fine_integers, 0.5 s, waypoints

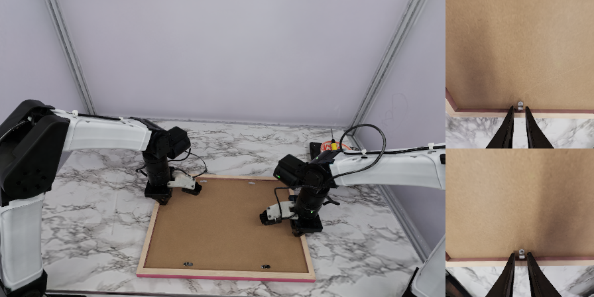R 210 -203 31, 0 -1 -100, 100 0 0, 20. L 291 179 38, 2 -1 -100, -100 -1 -2, 19. Camera -167 24 640, 76 -2 -65, 1 -100 4
21049,-20322,3139,22169,22167,-21,1967,29128,17900,3849,-22279,22048,-358,1851

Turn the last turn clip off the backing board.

20958,-20038,2583,22071,22250,-228,1962,28917,18029,2451,-22351,22119,157,1964
